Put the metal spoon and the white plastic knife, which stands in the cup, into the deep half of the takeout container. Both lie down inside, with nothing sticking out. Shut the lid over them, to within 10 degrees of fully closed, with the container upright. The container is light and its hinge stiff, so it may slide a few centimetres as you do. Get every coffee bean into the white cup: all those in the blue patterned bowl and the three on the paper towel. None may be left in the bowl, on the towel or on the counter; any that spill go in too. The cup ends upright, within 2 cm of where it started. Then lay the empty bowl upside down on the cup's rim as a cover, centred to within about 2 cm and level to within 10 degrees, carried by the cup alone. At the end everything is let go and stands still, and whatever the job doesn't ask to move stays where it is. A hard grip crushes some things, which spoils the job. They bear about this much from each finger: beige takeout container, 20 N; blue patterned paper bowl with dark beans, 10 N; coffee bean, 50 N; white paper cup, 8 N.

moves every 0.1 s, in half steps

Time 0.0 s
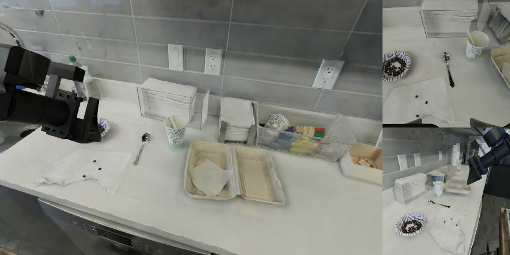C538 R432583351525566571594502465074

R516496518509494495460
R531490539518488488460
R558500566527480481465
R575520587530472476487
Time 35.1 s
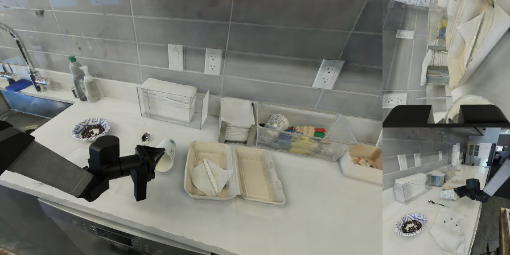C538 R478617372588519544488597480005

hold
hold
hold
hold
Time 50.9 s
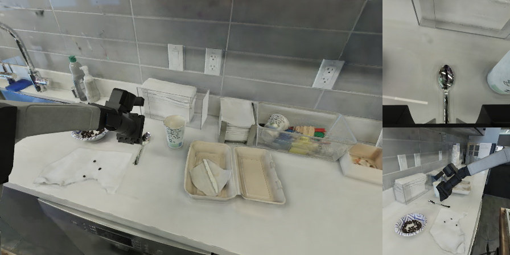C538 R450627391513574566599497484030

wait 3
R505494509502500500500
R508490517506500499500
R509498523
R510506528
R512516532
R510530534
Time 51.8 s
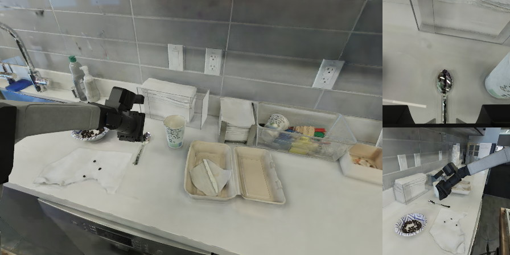C538 R451625393515571568599496484030

R510544534
R506556529
R504556529494500501500
R504552529
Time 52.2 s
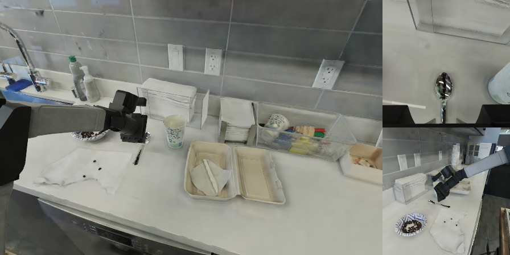C538 R452630396515572568599495484030

R504544531
R504544527
R505540521
R504538519
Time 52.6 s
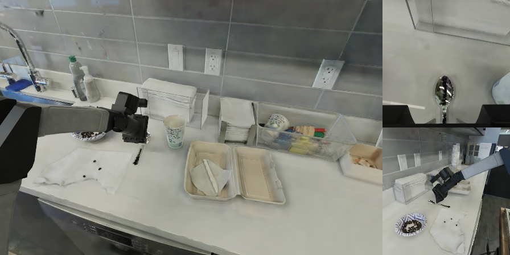C538 R452633399515572568599495484030

R501538508495502503500
R498542500491500505500
R498540500493500505500
R496538499493500505500
R498538500493500505500
R498538500493502505500
R498538500493502505500
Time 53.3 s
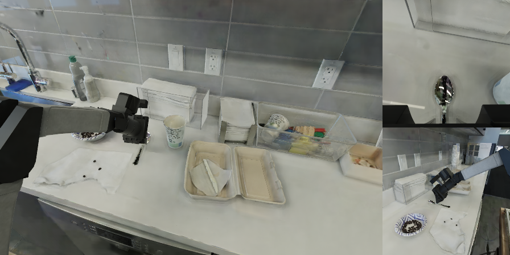C538 R452634399515572568599495484030

R498538500493502505500
R498534500494502503500
R500518502
hold
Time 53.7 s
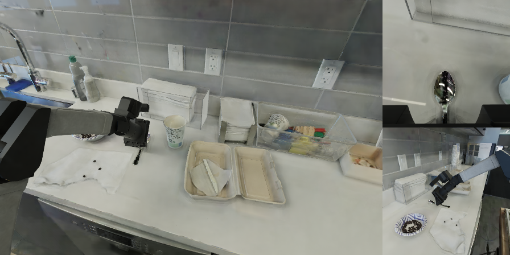C538 R452638399514574565599496484030

hold
hold
hold
hold
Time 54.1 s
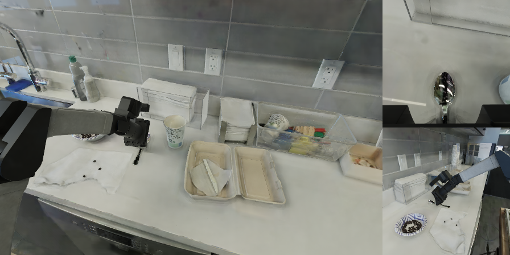C538 R452638399514574565599496483030

R498500500500498500495
R498500498500498500495
R500500498500500500490
R500500498500500500490
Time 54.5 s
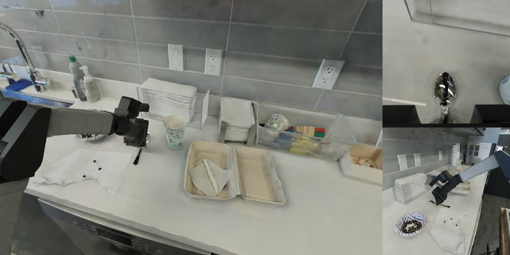C538 R452638399514574565599496483022

R500498498500500500495
R500498498500500500495
R500498498500500500493
R500498498500500500495
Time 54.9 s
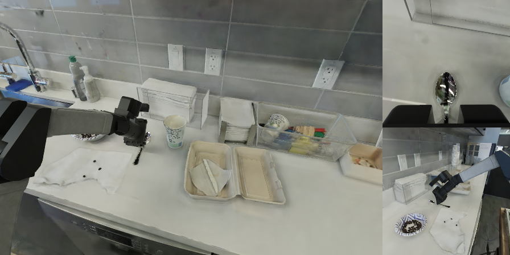C538 R452638399514574565599496483005

R500480488500500502495
R497462479500500502495
R496446469500500500495
R492430458500500500505
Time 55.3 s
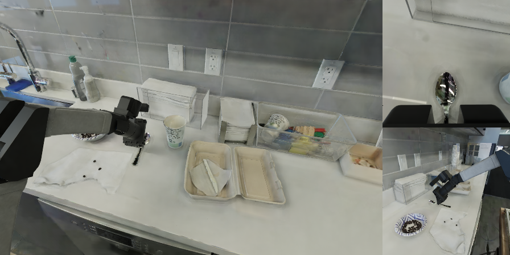C538 R451637397514576564599496483005

R491412448
R492406442
R491408434
R494416425
